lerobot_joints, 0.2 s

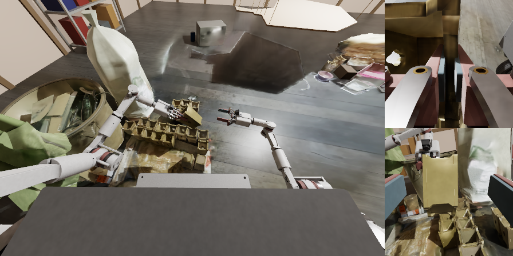R joints 122 -76 -95 -49 109 82 -90, 618 -149 460, 24 97 4, 96 -23 -17, 77. L joints -120 -86 113 -73 -78 85 69, 602 52 434, -16 -89 -43, -99 12 12, 7. Torso joints 109. Base. Camera 117 0 1046, 56 1 -83, 1 -100 0
{"right_j1.pos": 121.9, "right_j2.pos": -76.0, "right_j3.pos": -95.3, "right_j4.pos": -49.0, "right_j5.pos": 108.8, "right_j6.pos": 82.1, "right_j7.pos": -90.0, "right_grip.pos": 99, "left_j1.pos": -120.5, "left_j2.pos": -86.4, "left_j3.pos": 113.0, "left_j4.pos": -73.1, "left_j5.pos": -77.6, "left_j6.pos": 84.5, "left_j7.pos": 68.7, "left_grip.pos": 8, "t1.pos": 108.9, "forward.pos": 0.0, "left.pos": 0.0, "turn_left.pos": 0.0}

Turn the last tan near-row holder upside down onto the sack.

{"right_j1.pos": 120.3, "right_j2.pos": -79.5, "right_j3.pos": -91.7, "right_j4.pos": -45.7, "right_j5.pos": 115.0, "right_j6.pos": 84.1, "right_j7.pos": -93.5, "right_grip.pos": 100, "left_j1.pos": -119.8, "left_j2.pos": -89.4, "left_j3.pos": 107.0, "left_j4.pos": -70.2, "left_j5.pos": -83.8, "left_j6.pos": 85.7, "left_j7.pos": 69.4, "left_grip.pos": 0, "t1.pos": 108.9, "forward.pos": -0.1, "left.pos": -0.1, "turn_left.pos": 0.0}
